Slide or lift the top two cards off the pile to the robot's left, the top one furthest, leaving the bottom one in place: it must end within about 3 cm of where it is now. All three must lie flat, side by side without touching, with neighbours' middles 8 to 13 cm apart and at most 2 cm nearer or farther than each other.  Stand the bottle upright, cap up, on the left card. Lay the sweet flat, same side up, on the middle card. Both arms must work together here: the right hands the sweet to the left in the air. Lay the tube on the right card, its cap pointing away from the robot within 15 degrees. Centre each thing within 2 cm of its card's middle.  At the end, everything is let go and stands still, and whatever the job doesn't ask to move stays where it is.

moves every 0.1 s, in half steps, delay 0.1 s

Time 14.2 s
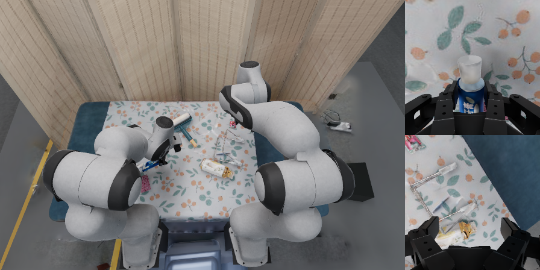C561 R551735391512597478582478447079e557631293 L447777364481598491542500409032e438631291

R496542561479424499500 L459502476500446500490
R494544560477426498500 L471502481500446500490
R496548561477426498500 L478502485499446499490
R496552564477426501500 L474504484500446500490
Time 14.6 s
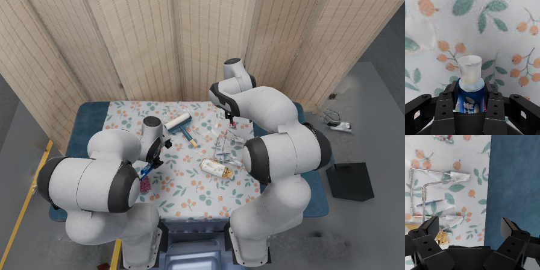C561 R550745403526593473597474504079e552635312 L439777360486598485575500434032e437631289

R496558564477424501500 L470508483500446500490
R494564563479424499500 L471510481500448500490
R493568561479426499500 L470510483501448499490
R494570560479426499500 L468510482501446499490
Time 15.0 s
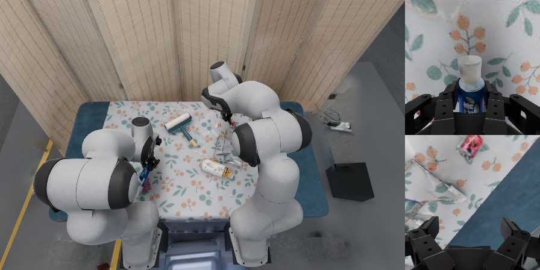C561 R548758416540589477578480559079e547643328 L433779356493598480595500469032e436631289

R497572557480426501500 L472510483500454500490
R495576555480426501500 L475510485500462500490
R496568545482434502500 L484506494500472500490
R499560540484444499500 L487506493501482499490
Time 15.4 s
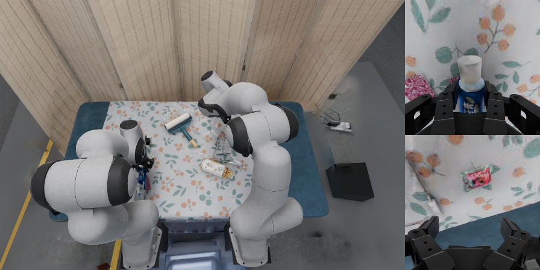C561 R547773427549586488535493594079e544651338 L427781353500598479600501501032e434631290

R500540527489460500500 L496502499501492499490
R497528519493474499500
R499512510497488500500
R502504504
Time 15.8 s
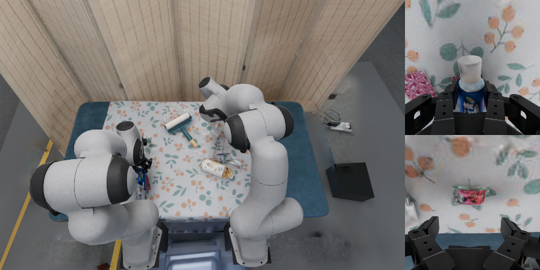C561 R547781432552586495509500600079e544656343 L426782352501598479600500507032e434631290

R500500500
hold
hold
hold
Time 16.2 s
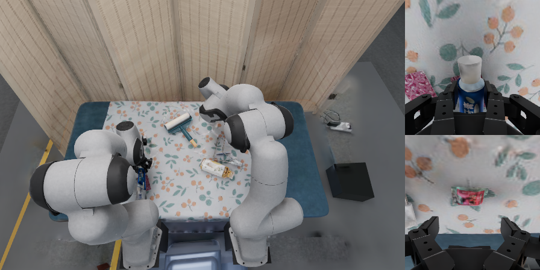C561 R546781432551586496508500600079e544656343 L426782352501598479600500507032e434631290

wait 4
R500518500 L501516499
R500536500500502500500 L501532499
R501550501 L500544500
R502548504500504500500 L499544501
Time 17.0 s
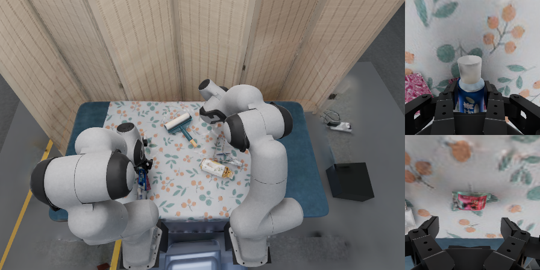C561 R546785432551586495509500600079e544658345 L426785352502598479600499507032e433631294

R500528506 L497528503
R499518504 L497520503
R499514504 L497508503499500501527
R500516503 L497504503499500501527
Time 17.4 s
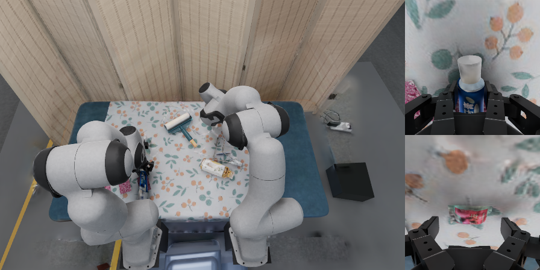C561 R547791432551586494510500599079e543661348 L426790352502598479600500507032e430633301

R500512503 L499500501500500500527
R500504503 L500502500500500500518
R500498503500500500468 L499502499500500500509
R500498503500500500468
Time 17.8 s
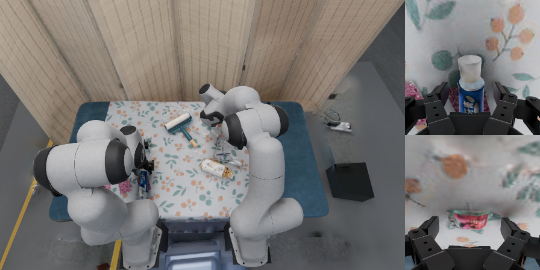C561 R547793432551586494511500599077e543662349 L426791352502598479600500507059e430633302

R500500500500500500471
R500500500500500500480
R500500500500500500489
R500502500500500500494
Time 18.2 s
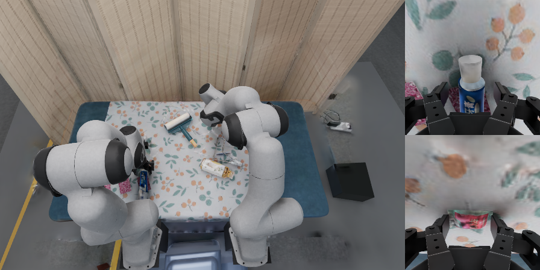C561 R547793432551586495510500599053e543662348 L426791352502598479600500506059e430633301

R500502500500500500494
R500502500500500500494
R499478499 L500478500
R496456499 L500456500
R484420494512524508490 L510438501499488499516
R470404486522548517490 L520442502497476497516
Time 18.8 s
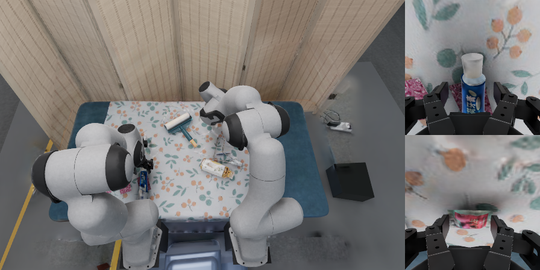C561 R546787432550586494514498599053e544659346 L425785353502598479600500508061e432632296

R453396471529564524490 L533464506494460495512
R442398457534572525490 L536476511494450492500
R434428442527578524490 L537482513493446490500
R433456433517580526490 L539482511494446492500
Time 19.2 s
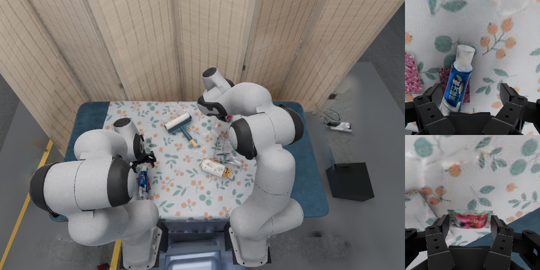C561 R535766427532595494561485578053e547646333 L431778354512597478592498539075e434631288

R432482429511582526490 L539480511494448492500
R427486425514582526490 L540478512494448492500
R421488414512582525490 L539478511494446492500
R421492414514582526490 L537478513494446492500
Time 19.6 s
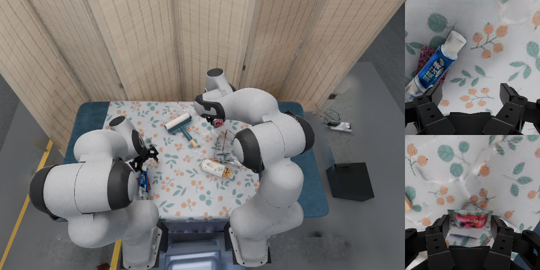C561 R521761412508599491597495526053e548639320 L438775357525595481569496572075e435631286

R417500416504582525490 L540480510494446492500
R414506413495580526490 L540480510495448493500
R409512413488580527490 L540482510495448493500
R407516418488582527490 L539482511497448492500
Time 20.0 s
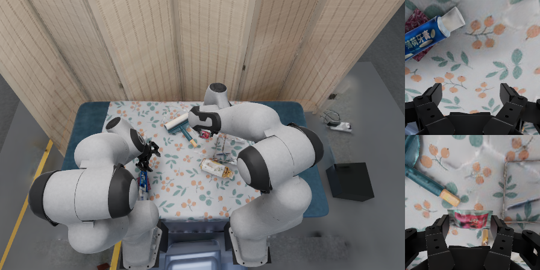C561 R503761394485599494593512464053e548634307 L445771359536593489534498594075e436630282

R407522412484578526490 L532484510497456492500
R403524414481576526490 L527486509497462494500
R409524422474574528490 L521490506497474497500
R418524427469572528490 L519492503500484497500
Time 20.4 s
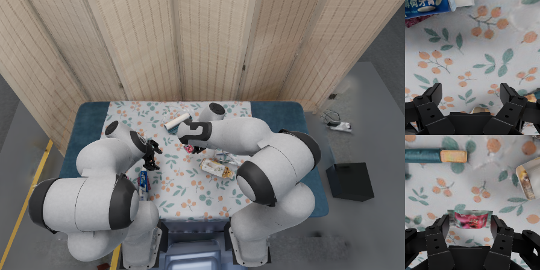C561 R483766377463593496553518417053e545633301 L450768361542591498503500600075e438631278

R428522439469562525490 L510496501501492499500
R434520448474552522490 L504496501
R452516461484538515490 L504498498
R466510472491526510490 L504496501
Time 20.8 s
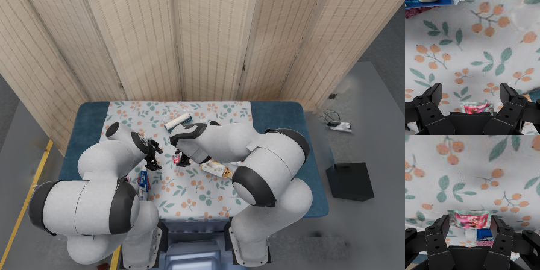C561 R469771364446584497510503401053e542633302 L451768362542591501498500600075e438631276

R484504488496512504490 L504496501
R493500496 L504496501
L504498498
hold
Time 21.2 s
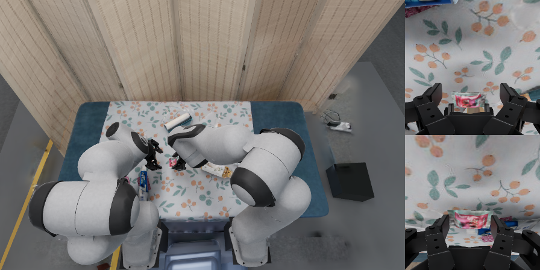C561 R466772361443582499501500400053e540634302 L452768362542591501498500600075e438631276

hold
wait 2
L513508501
L525516499
L534524499
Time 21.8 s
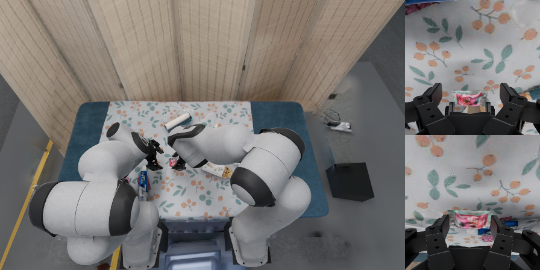C561 R466771361443582499502500400053e540634302 L454768361543591501498500600075e438631276

L531524499
L526518502
L523516502
L513508504500500500471
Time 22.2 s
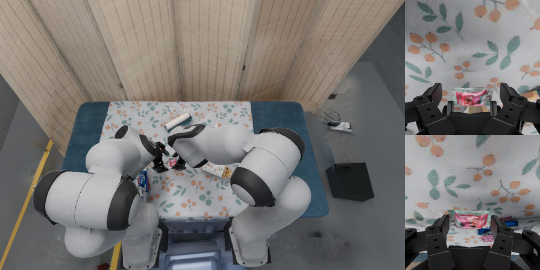C561 R466771361443582499502500400053e540634302 L460772361542591501498500600075e438631280

L503504503500500500471
L497500503500500500475
L497502503500500500485
L497502500500500500492
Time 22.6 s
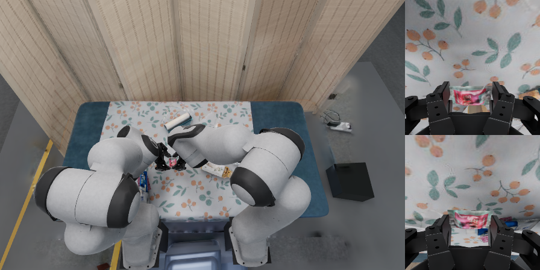C561 R466772361443582499502500400053e540634302 L461773361542591501498500600055e438631282

L499502501500500500492
L497502500500500500492
hold
R499498501500500500519
R500498503500500500519
R501498501500500500519
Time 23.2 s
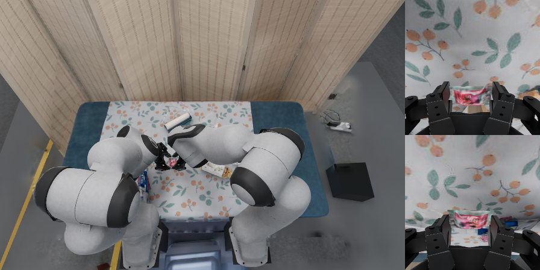C561 R466771361443582499502500400057e540634302 L461773361543591501498500600055e438631282

R501502499500500500510
R514488497 L480496501
R524470500 L459498500
R557454503 L426500486500504500490
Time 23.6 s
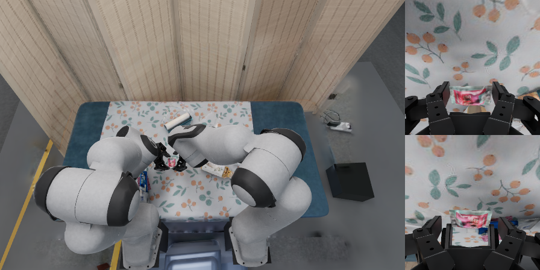C561 R467770362443582499502500400072e542633300 L458773361542591501498499600055e438631282

R578454504 L411502473497508500490
R609462508497498503500 L395500461497508500490
R624468513 L388500457499510499490
R635470516499498504500 L383502453500510500490
